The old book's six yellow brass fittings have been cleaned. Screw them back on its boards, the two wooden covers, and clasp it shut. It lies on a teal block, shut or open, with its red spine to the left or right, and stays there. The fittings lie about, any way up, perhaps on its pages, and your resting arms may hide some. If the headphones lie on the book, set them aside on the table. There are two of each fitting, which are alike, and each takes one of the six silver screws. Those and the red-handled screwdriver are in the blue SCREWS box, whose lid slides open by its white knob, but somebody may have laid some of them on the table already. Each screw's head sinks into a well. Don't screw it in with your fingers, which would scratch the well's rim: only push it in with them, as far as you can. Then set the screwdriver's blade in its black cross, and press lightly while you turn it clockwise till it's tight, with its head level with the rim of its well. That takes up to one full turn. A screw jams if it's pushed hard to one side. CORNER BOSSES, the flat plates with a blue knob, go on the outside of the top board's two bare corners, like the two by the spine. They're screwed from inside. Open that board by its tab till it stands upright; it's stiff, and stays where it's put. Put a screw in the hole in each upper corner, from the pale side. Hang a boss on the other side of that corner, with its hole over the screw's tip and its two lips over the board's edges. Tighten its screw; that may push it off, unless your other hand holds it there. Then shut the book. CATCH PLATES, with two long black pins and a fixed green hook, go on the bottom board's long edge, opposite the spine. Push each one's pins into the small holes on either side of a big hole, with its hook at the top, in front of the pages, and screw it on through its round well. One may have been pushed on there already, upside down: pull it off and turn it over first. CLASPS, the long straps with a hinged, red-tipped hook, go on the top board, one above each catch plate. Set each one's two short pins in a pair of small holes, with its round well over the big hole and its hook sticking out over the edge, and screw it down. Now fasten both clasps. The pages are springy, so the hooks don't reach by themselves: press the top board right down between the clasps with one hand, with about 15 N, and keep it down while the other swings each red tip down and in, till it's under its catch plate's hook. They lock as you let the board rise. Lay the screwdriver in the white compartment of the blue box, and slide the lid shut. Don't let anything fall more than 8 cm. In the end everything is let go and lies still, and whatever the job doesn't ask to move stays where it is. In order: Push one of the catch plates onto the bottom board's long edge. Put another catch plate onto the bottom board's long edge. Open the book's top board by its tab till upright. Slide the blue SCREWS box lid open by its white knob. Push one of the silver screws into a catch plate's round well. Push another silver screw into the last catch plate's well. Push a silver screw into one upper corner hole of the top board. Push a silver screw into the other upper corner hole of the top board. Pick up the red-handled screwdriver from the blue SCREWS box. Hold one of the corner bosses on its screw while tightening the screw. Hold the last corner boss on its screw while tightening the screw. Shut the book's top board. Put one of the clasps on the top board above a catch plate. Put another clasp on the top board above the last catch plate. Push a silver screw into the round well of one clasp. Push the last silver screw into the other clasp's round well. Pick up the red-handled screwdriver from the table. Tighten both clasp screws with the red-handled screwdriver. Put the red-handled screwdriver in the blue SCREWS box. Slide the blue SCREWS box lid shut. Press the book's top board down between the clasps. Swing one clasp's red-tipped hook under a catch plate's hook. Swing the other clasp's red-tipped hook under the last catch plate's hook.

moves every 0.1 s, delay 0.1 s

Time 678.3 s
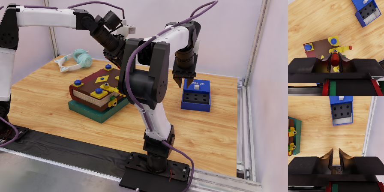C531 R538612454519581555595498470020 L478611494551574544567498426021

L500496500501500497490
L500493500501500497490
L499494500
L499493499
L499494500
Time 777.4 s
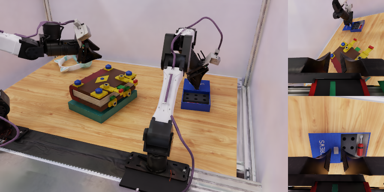C531 R564642506556581487480499402023 L458593488590512543530555422034

R501502500500500499477
R502502499500500499485
R501502499500500500485
R501502500500500500485
R499504491
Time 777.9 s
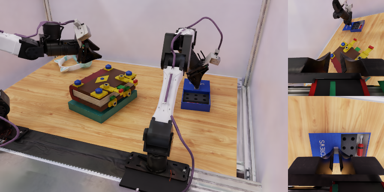C531 R564642506557581488480499402016 L458593488590512543530555422034

R497505482
R495506474
R494506473
R494505474
R494505474
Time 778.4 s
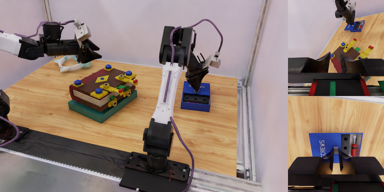C531 R563642498557581488480499402016 L458593488590512543530555422034

R494505474
R494505475
R496505484
R497505486
R497505487
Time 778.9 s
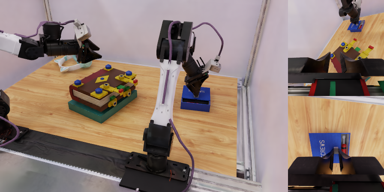C531 R560642488557581488480499402016 L458593488590512543530555422034

R496505484
R498505489
R498505492
R499504493
R498504490
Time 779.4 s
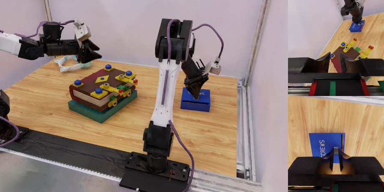C531 R559642483557581488480500402016 L458593488590512543530555422034

R498504490
R498504490
R498504491
R499504493
R499504496
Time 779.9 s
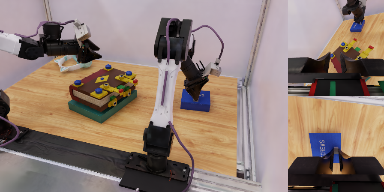C531 R559642480557581488480500402016 L458593488590512543530555422034

R500504497
R500504497
R500504497
R500504497
R500504498
R500504497
R500504497
R500504498
R499504498
R499503498
R499504498
R499503498
R499503498
R499503498
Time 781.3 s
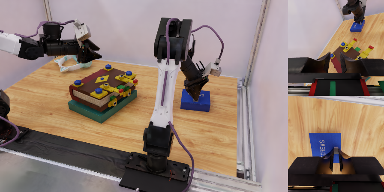C531 R559642480558581489481500402016 L458593488590512543530555422034

R500503498
R500503498
R500503498
R499503498
R500503498
R499503498
R500503498
R500503498
R499503498
R499503498499501500517 L502498499493495500500
R500503498499501500517 L504497499487491500500
R499488500500500501516 L504499498481487500465
R500469507 L501507496478485502465
R500468508503498499500 L497517498481487504477
